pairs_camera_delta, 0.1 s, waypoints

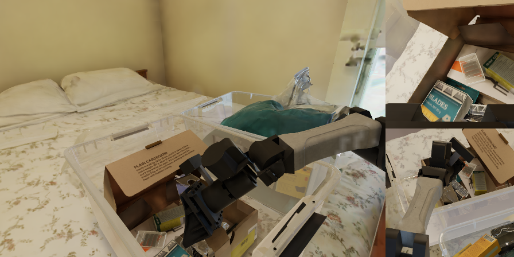R -6 246 482, -76 61 22, 27 -1 96, 26. Camera 462, -3 -91 -42

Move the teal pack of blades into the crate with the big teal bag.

position x=+2 y=+5 z=+2 rotation rx=+0.0 ry=-0.1 rz=-0.1 grip=-1
